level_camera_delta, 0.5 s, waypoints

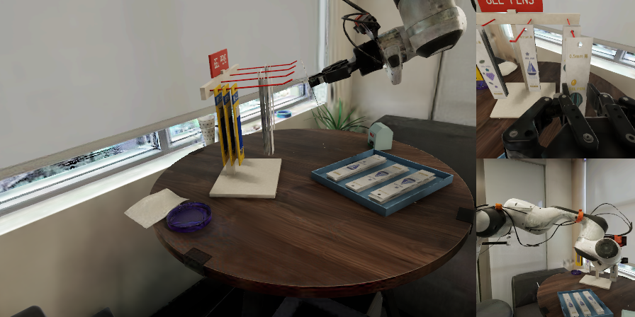R 188 161 855, -92 35 18, 19 0 98, 32. Camera 386, -4 39 92, 100 9 0

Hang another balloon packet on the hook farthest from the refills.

R493499502500500500468
